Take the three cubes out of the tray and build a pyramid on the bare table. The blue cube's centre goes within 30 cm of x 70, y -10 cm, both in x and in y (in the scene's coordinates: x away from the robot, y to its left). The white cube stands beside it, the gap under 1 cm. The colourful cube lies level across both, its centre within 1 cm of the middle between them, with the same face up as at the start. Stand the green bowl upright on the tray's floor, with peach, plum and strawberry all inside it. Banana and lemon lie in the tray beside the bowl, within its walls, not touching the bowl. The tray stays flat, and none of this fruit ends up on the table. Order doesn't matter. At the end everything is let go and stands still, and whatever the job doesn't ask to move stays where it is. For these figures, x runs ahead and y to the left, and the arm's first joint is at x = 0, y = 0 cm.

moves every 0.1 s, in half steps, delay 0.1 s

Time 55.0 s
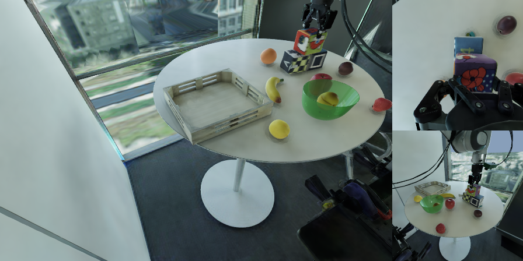C545 R610579455500600499528499404071e628483341

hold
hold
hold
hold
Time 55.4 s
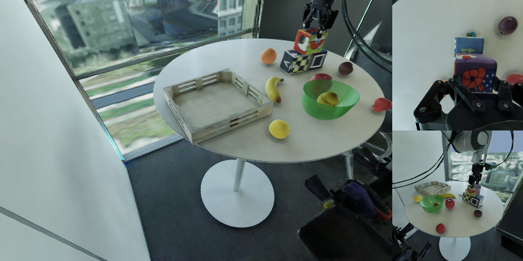C545 R611579456500600500528500404071e628483341

hold
R500500500500500500517
R500500500500500500517
R499500498500500500517
R501498497498500501512
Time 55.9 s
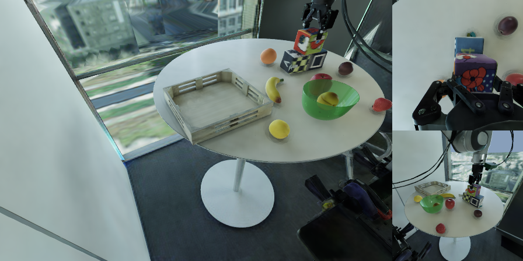C545 R611579456500600500528500404085e628483341

R500468493
R502438487496500500500
R483416471496526500500
R466404448495550499500
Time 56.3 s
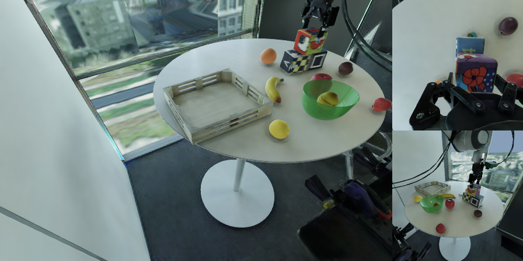C545 R610575456499600500527501404088e628481340

R437416430497572499476
R418434418502584499476
R408460396500590500478
R409476386500592500489
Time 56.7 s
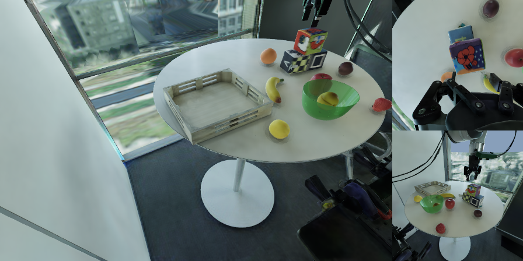C545 R599565451498600502491502400065e625475334

R416488378497594499500
R421492375497594499500
R424498375498594501500
R423504378498594501500
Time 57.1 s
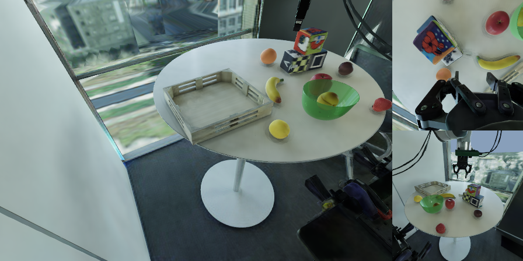C545 R584564437499600502449501414064e620468325

R427520381498594501500
R429534384498594501500
R438556392500594500500
R446572402500594500500
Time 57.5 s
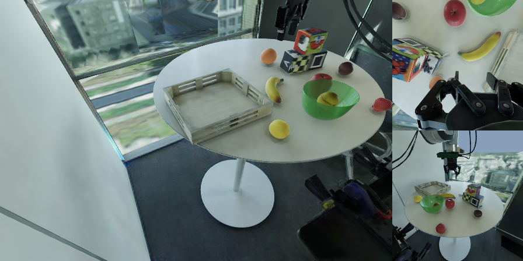C545 R570569423498600502417499445064e617464318

R462590418499592498500
R475600432497592499500
R489598453497582499500
R496596470499574498500
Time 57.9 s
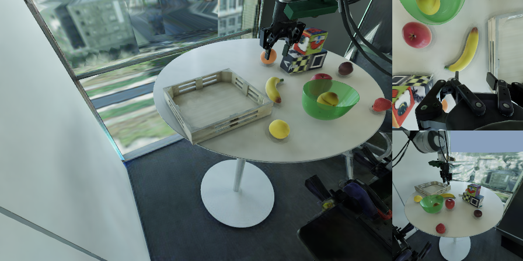C545 R563583414498600502401498485064e613465316

R505582476498558497500
R508568477495544496500
R506542478496528498500
R503520482496518498500
